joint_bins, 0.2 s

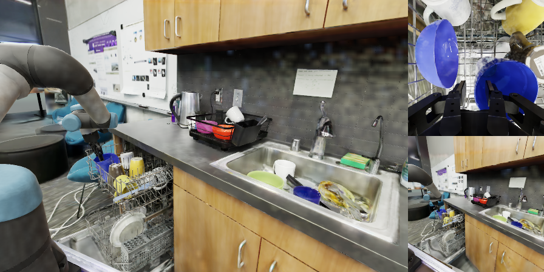R joints -148 -33 69 -130 -102 56, 629 491 578, 18 -14 -97, -41 -91 6, 30. Camera -139 -396 1021, 90 32 -28, 35 -94 4

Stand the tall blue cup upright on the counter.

128 129 128 127 128 128 91
